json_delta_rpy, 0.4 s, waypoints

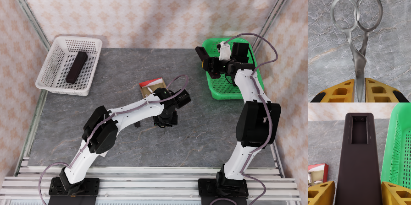R 514 -274 187, 66 40 -63, 25 -91 -32, 47. L 258 -70 74, 8 -5 -100, -7 -100 4, 10. Camera -140 -20 981, 49 0 -87, 1 -100 0

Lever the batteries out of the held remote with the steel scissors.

{"right": {"position": {"x": 49.3, "y": -64.9, "z": -17.5}, "rotation": {"roll": -10.9, "pitch": -4.6, "yaw": -10.2}, "grip": 0.00}, "left": {"position": {"x": -21.4, "y": 0.5, "z": -40.6}, "rotation": {"roll": 3.2, "pitch": 4.5, "yaw": 0.5}, "grip": 0.00}}
